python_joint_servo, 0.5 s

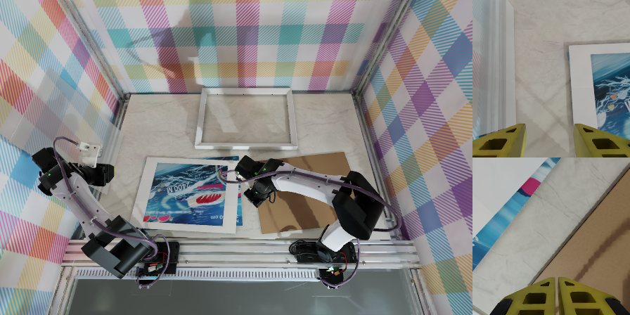R joints 53 90 58 -49 2 9, 183 -72 70, 11 11 -99, 69 -72 0, 0. L joints 48 64 60 -59 29 47, 230 442 207, 62 -2 -78, -8 -100 -4, 34. Camera -167 -23 960, 50 3 -86, 0 -100 -3
right.servo_j([0.932, 1.567, 1.015, -0.861, 0.031, 0.163])
right.gripper.move(0.000)
left.servo_j([0.846, 1.115, 1.053, -1.031, 0.503, 0.815])
left.gripper.move(0.034)

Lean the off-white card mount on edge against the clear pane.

right.servo_j([1.021, 1.732, 1.184, -0.828, 0.020, 0.073])
left.servo_j([0.827, 1.125, 0.857, -0.966, 0.472, 0.793])
left.gripper.move(0.035)
